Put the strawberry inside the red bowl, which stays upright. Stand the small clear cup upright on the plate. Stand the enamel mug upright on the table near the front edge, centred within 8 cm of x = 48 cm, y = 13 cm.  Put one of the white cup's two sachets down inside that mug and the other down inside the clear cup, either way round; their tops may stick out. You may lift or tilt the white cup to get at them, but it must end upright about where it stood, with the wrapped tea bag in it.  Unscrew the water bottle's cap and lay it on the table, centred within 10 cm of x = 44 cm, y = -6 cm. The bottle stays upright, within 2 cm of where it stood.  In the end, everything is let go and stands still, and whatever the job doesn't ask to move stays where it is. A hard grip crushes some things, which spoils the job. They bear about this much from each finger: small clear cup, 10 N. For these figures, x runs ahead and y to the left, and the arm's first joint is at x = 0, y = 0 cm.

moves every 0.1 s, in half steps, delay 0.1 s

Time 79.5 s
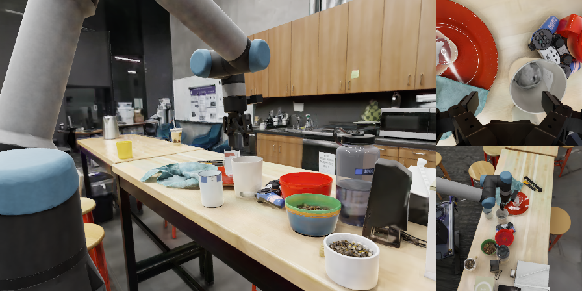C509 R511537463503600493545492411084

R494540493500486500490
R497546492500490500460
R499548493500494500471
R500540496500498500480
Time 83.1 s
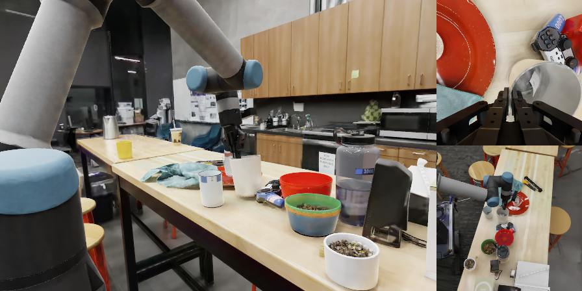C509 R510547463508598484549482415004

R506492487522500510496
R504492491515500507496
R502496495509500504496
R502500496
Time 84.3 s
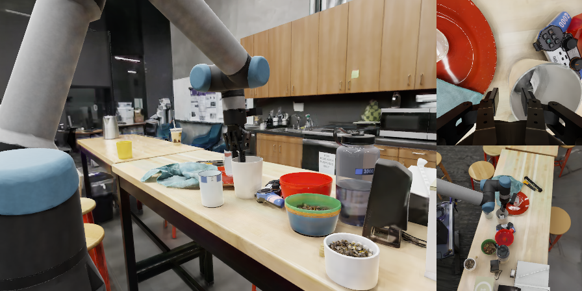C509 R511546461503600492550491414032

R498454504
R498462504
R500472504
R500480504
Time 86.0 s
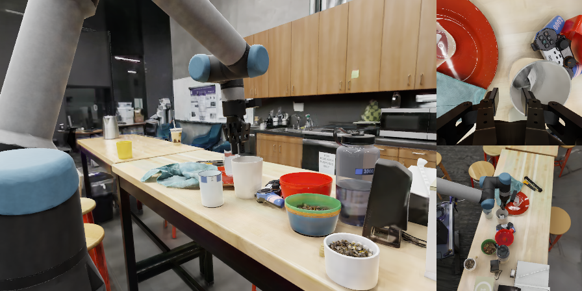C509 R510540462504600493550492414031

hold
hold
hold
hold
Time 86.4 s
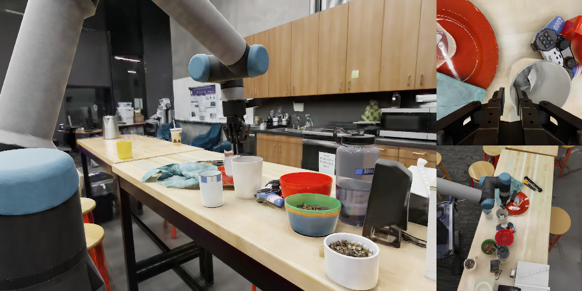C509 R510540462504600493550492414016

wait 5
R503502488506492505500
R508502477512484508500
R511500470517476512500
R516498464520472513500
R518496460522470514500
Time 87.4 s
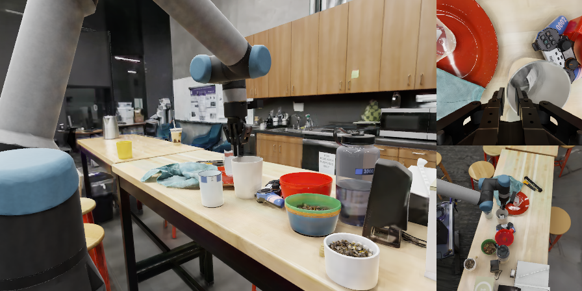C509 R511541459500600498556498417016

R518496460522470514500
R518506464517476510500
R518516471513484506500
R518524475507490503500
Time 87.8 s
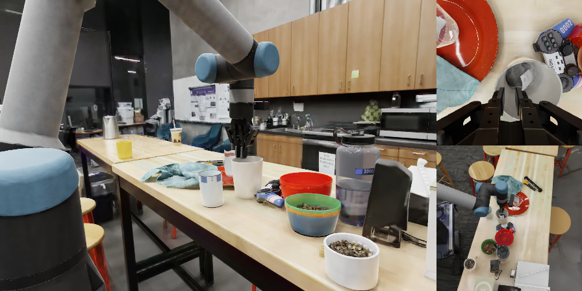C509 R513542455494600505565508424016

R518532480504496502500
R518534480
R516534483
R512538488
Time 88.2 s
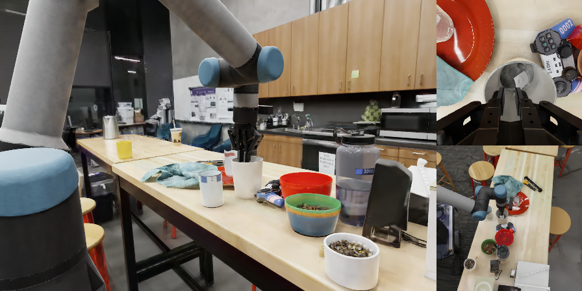C509 R515546452493600507566509426016

R508540493
R503534497
R503538499
R502540501
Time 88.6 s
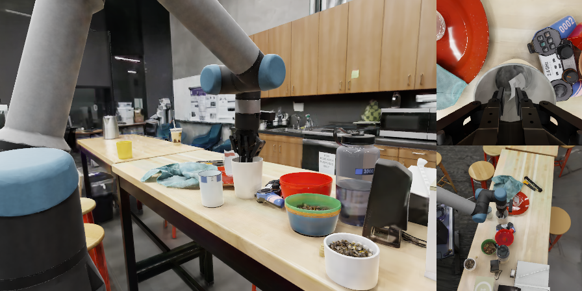C509 R515550452493600507566509426016

R502534501
R500524500
R500516500
R504508495494500493500
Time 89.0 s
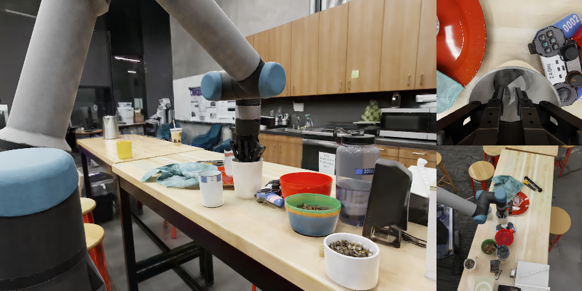C509 R515554452493600507566509426016

R508502493488500488500
R511498490481500483500
R513496486479500479500
R515492487475500478500
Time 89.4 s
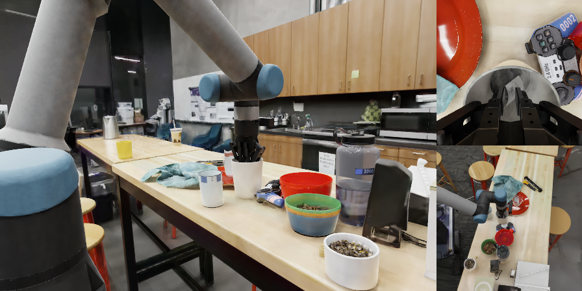C509 R516554451498600501566502425016

R515490487473500477500
R515488487472500474500
R516486488470500473500
R513494491477500479500
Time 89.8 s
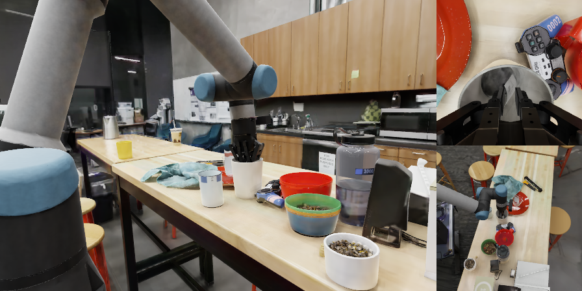C509 R517553449508599490566487426016

R512500492483500484500
R508502497491500491500
R505502498495500496500
R504502500499500497484
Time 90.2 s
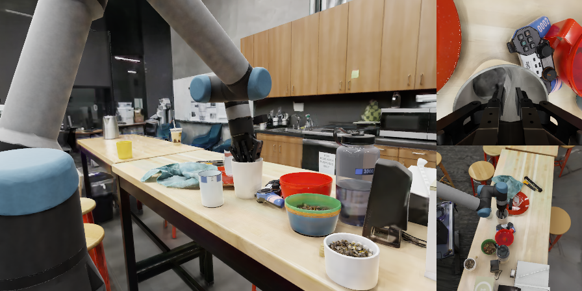C509 R518553448514598483565478427016

R504500502499500497484
R504500502501500498484
hold
hold
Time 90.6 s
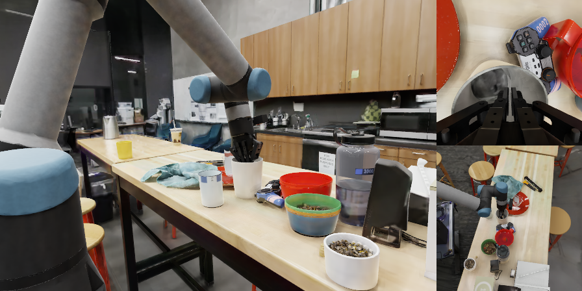C509 R519553448515597483565478427003

hold
R499488502
R497478503
R496466505
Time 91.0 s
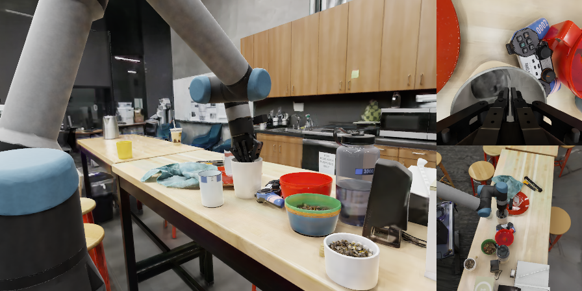C509 R519553448515597483565478427003

R494454508
R494448508
R493444510
R493446510
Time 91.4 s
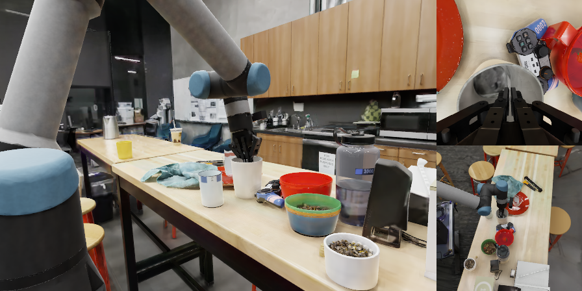C509 R518549449515597483565478427003

R497444507504500502497
R498444505505500504497
R500442504508500506497
R502442501510500507497
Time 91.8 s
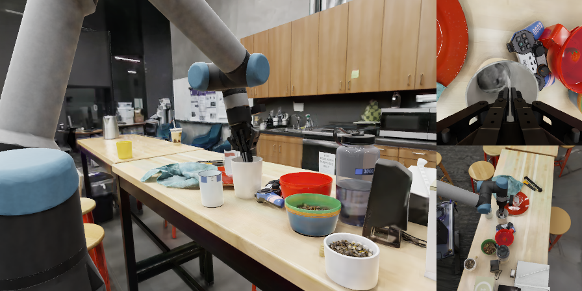C509 R517543449513598484565479427003

R502442501512500508497
R503452499508500506497
R503452499510500507497
R504450500510500507497
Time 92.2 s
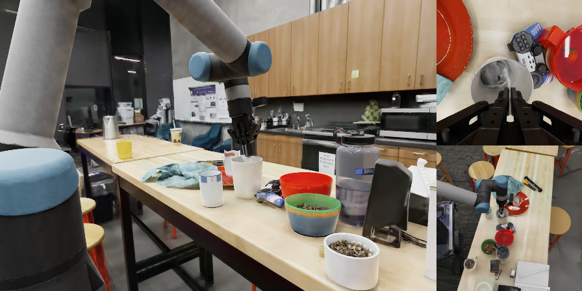C509 R517538449510599487566484426003

R504446500510500507497
R504444500512500508497
R504442500511500509497
R503452499510500507497
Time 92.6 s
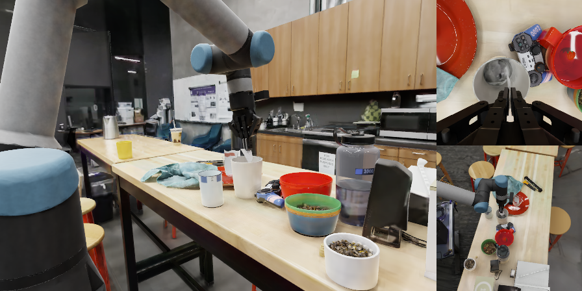C509 R517533449507599491566489426003

R503450499510500507497
R503450499510500507497
R503446497510500507497
R503444497510500507497
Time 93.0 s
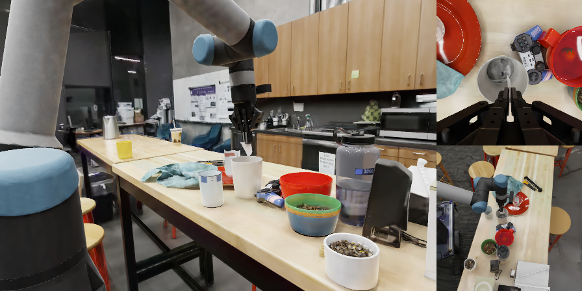C509 R517528449503600495566494425003

R503442497512500508497
R503452499508500506497
R503462499506500505497
R503474499
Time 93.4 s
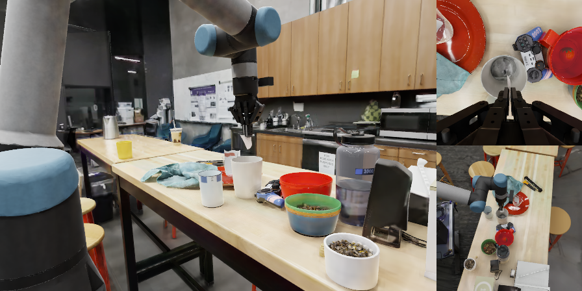C509 R518523449500600499566499425003

R503482499
R503486499
R502488501
R502490501
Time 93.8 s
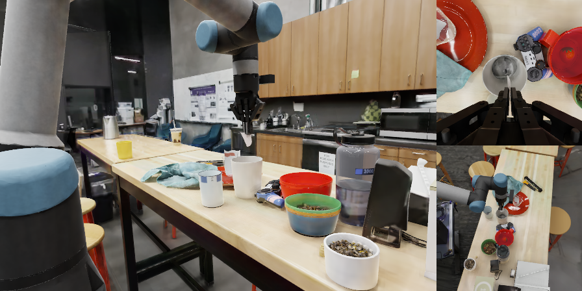C509 R518522449499600499566500425003

R502492501
R500496500
hold
hold
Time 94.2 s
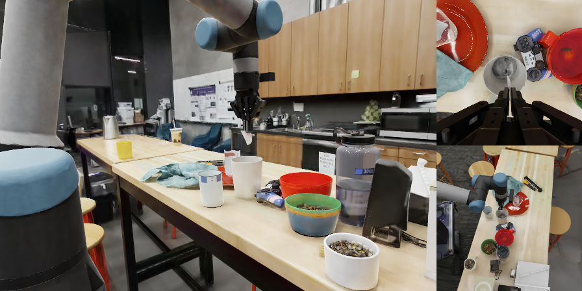C509 R518521449500600500566500425003

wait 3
R462500487
R379498457
R301502422
R282508409
R326508424
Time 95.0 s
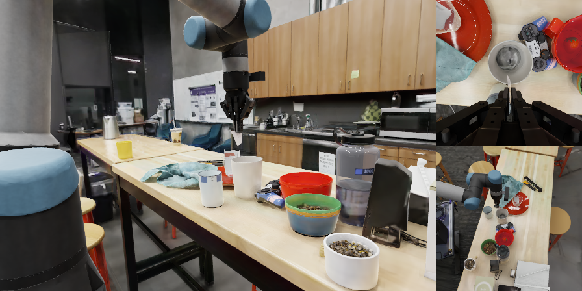C509 R503520443500600500566500425003

R383510448
R437508470
R469506486
R485504493
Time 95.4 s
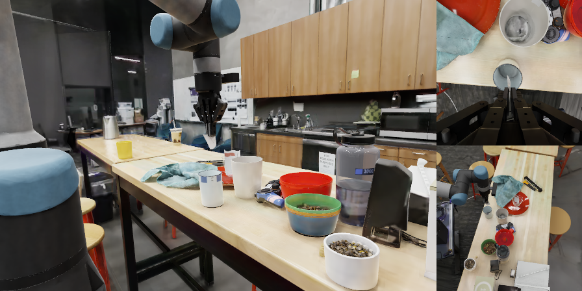C509 R489521437500600500566500425003

R493502497
R496502498
hold
hold
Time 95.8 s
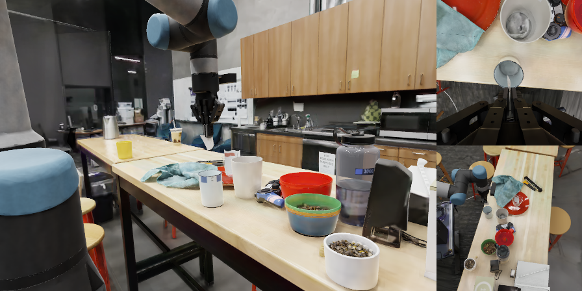C509 R488521437500600500566500425003

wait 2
R502512501
R502524501
R500536500
R500544500
R499548497
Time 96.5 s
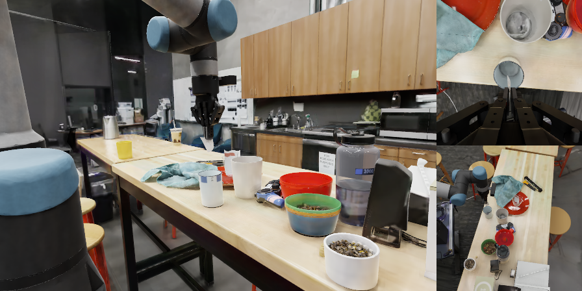C509 R488524437500600500566500425003

R499550497
R499552497
R499552497
R499552497
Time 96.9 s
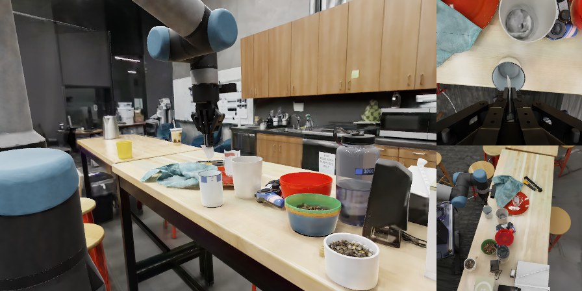C509 R488530437500600500566500425003

R498552499
R500554500
R500554500
R500554500
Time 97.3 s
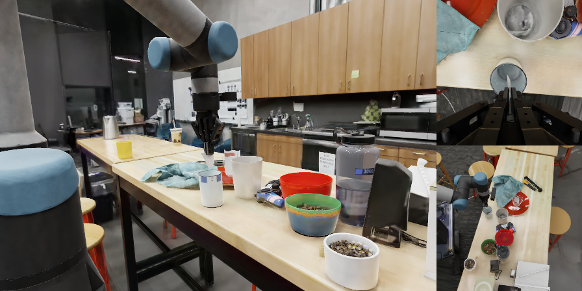C509 R488535437500600500566500425003

R500550500
R501548498
R499550497
R499550497
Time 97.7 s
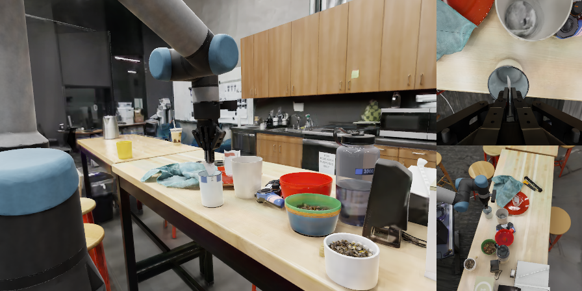C509 R488541437500600500566500425003

R498552499
R500552500
R500548500
R500542500
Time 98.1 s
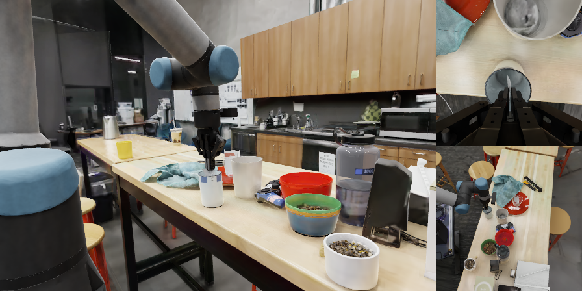C509 R488547437500600500566500425003

R501536498
R499528497
R499522497
R498516499500500500514
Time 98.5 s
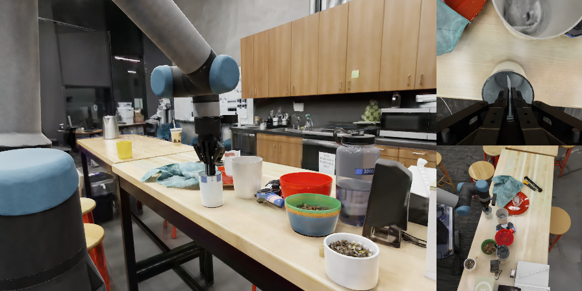C509 R488550437500600500566500425003

R500512500500500500512
R500508500500500500512
R500506500500500500512
R501492498
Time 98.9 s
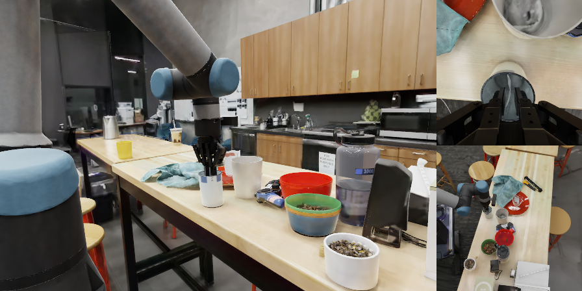C509 R488551437500600500566500425015

R499480497
R499468497
R500458500
R502452501
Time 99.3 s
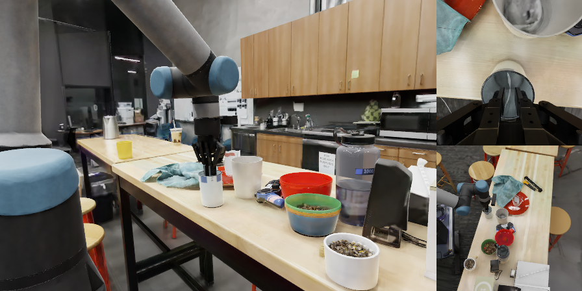C509 R488549436500600500566500425015

R502456501
R502454501500500500540
R502452501500500500540
R504450502500500500540
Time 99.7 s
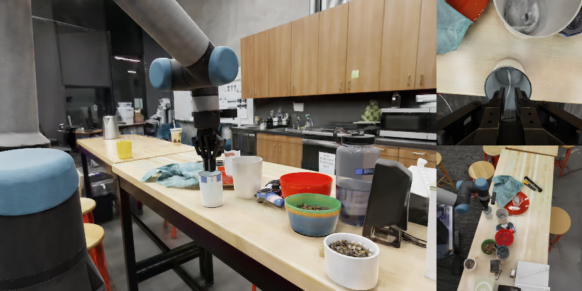C509 R488545436500600500566500425015

R504446502500500500540
R504456502500500500540
R504466502501500498539
R502478501501500498530
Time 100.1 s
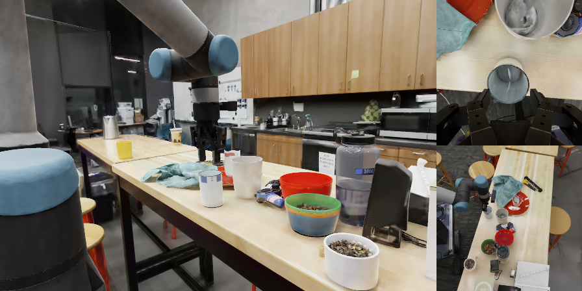C509 R488539436499600500566500425055

R502486501501500498530
R501490503500500500516
R501492503
R501494503
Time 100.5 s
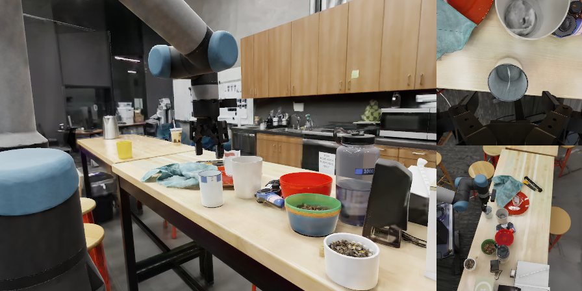C509 R488538436500600500566500425084

R501496503
hold
hold
hold
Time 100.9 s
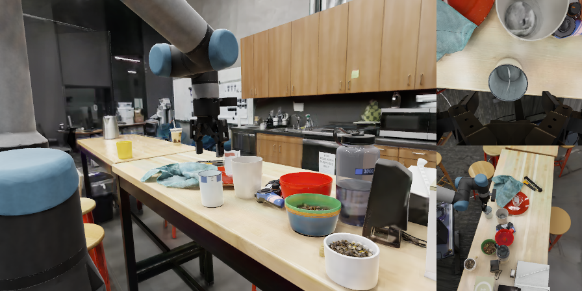C509 R488537437500600500566500425084

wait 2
R522494501500502500500
R579474500500510500500
R663444492500520500500
R758414471500530500500
R728424471500526500500
R786406435500534500500
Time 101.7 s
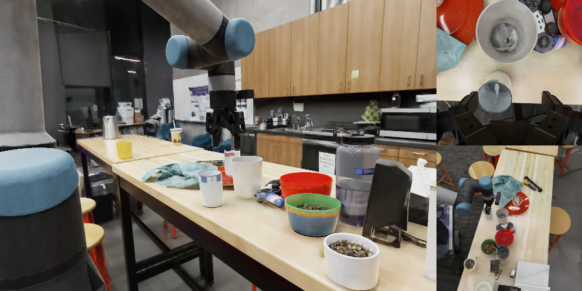C509 R509530436500600500560500420084

R714430443500526500500
R764412401500532500500
R700434416500524500500
R740418375499530502500
